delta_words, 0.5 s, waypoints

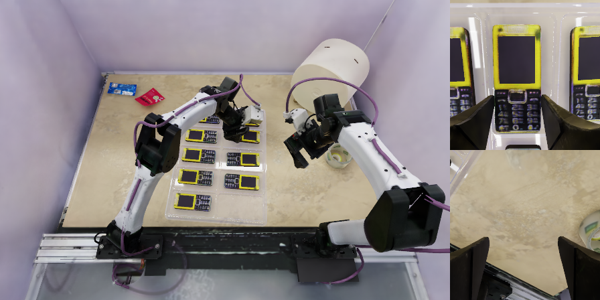R 269 727 377, -22 94 25, 77 1 64, 82. L 59 819 523, 60 80 -5, -7 0 -100, 55. Camera 859, 0 88 48, 100 -1 0

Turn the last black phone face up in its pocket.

R right 0 tipaway 0 close 1 L left 1 down 15 near 4 tipnear 1 tipleft 1 close 14
